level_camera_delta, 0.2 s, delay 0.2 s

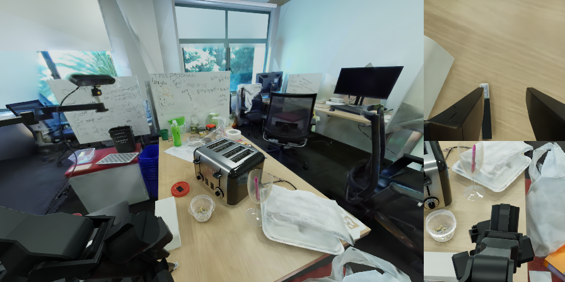R -131 438 189, 44 84 33, 63 -2 -78, 29. Camera 523, -2 44 90, 100 4 0

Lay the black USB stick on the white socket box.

R465518489497497508501
